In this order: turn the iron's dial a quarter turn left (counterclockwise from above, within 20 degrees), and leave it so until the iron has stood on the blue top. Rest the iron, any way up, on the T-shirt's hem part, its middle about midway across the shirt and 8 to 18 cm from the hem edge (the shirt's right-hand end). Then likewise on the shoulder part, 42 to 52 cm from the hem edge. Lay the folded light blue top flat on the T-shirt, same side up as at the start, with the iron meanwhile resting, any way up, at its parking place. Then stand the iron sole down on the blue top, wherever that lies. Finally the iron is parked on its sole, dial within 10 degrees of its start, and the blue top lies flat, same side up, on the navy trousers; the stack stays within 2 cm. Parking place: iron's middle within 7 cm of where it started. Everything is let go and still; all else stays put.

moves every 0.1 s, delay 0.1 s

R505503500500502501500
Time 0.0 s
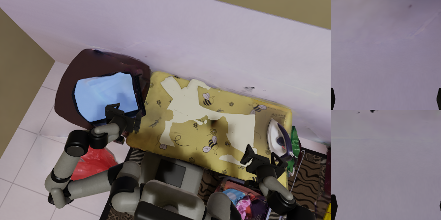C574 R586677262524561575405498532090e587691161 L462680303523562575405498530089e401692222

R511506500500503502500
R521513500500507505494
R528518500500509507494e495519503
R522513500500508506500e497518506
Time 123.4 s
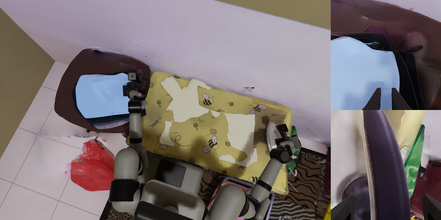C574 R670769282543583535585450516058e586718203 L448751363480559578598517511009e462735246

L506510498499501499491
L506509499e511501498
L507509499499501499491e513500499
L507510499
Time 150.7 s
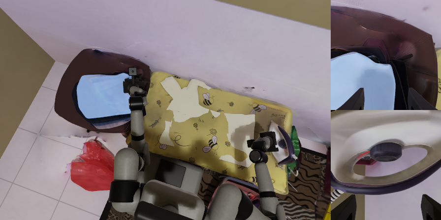C574 R650761277577564502497500600056e598702189 L452738363482561578598516510038e465733251

hold
hold
hold
hold
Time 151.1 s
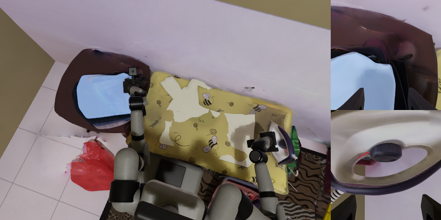C574 R650761277577564502497501600056e598702189 L452738363482561578598516510038e465733251

hold
hold
hold
hold
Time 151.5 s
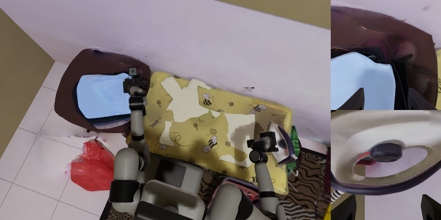C574 R650761277577564502497501600056e598702189 L452738363482561578598516510038e465733251

done
